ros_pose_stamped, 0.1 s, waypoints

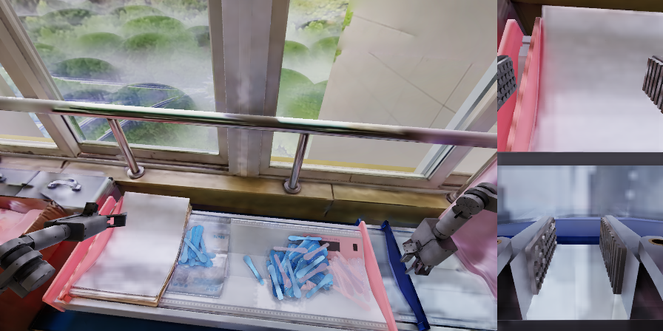R 412 -525 52, -1 -4 -100, 100 -4 0, 31. L 481 439 161, 72 0 -69, 0 -100 -1, 81. Base. Camera 58 4 808, 72 1 -69, 4 -100 3
right_pose: {position: {x: 0.4121, y: -0.5246, z: 0.0522}, orientation: {x: 0.720, y: 0.694, z: -0.018, w: 0.014}}
right_gripper: {position: 0.0311}
left_pose: {position: {x: 0.4811, y: 0.4390, z: 0.1606}, orientation: {x: -0.920, y: 0.003, z: -0.392, w: 0.003}}
left_gripper: {position: 0.0806}
base: {forward: 0.0000, left: 0.0000, turn_left: 0.000}

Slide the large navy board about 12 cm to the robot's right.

right_pose: {position: {x: 0.4228, y: -0.5196, z: 0.0472}, orientation: {x: 0.725, y: 0.689, z: -0.004, w: 0.000}}
right_gripper: {position: 0.0322}
left_pose: {position: {x: 0.4812, y: 0.4388, z: 0.1609}, orientation: {x: -0.920, y: 0.004, z: -0.392, w: 0.002}}
base: {forward: -0.0003, left: -0.0003, turn_left: 0.000}
